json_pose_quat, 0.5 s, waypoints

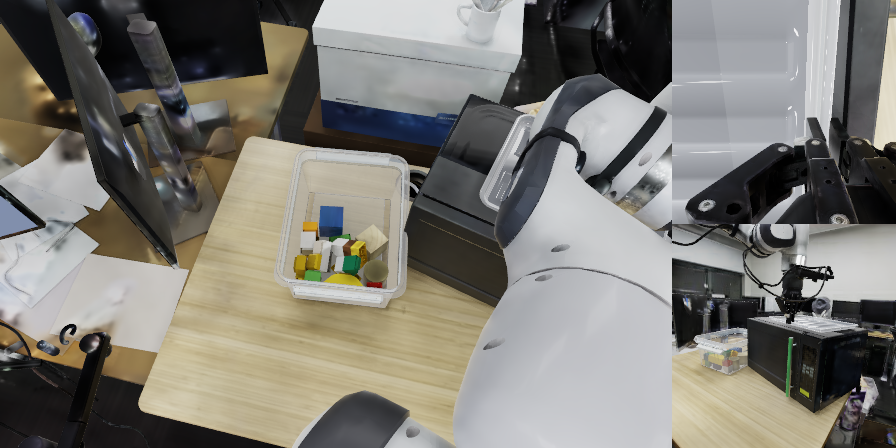R 642 -258 275, 0 0 -100, -97 25 0, 11. Camera 244 18 889, 46 13 -88, 27 -96 0
{"arm": {"position": [0.642, -0.258, 0.275], "rotation": [0.000, -0.611, 0.791, 0.000], "gripper": 0.011}}

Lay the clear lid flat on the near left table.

{"arm": {"position": [0.637, -0.254, 0.322], "rotation": [0.001, -0.612, 0.791, 0.000], "gripper": 0.000}}
